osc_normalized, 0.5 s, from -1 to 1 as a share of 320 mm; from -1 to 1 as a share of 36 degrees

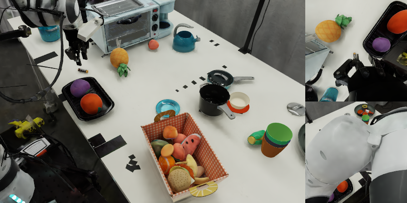R 480 314 107, 2 -3 -100, -92 -39 -1, 42. Camera 56 -538 770, 50 49 -71, 70 -71 0

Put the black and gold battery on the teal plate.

[0.008, 0.058, -0.061, -0.001, 0.005, 0.043, 0.17]
